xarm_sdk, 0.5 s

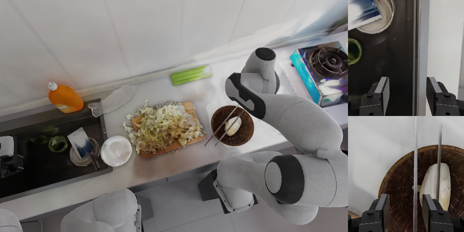R 339 -401 420, 1 2 -100, -84 -54 -2, 32. L 270 560 520, 0 0 -100, -100 0 0, 36. Camera -44 32 1372, 36 -11 -93, -28 -96 0
right.set_servo_cartesian([339.0, -400.9, 419.7, -179.1, 0.5, -57.2])
right.set_gripper_position(323)
left.set_servo_cartesian([270.1, 559.8, 520.2, 179.8, 0.2, -90.1])
left.set_gripper_position(362)

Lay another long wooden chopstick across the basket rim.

right.set_servo_cartesian([336.8, -400.6, 417.8, -180.0, 0.4, -56.9])
right.set_gripper_position(324)
left.set_servo_cartesian([270.0, 559.6, 520.0, 179.8, 0.2, -90.1])
left.set_gripper_position(364)
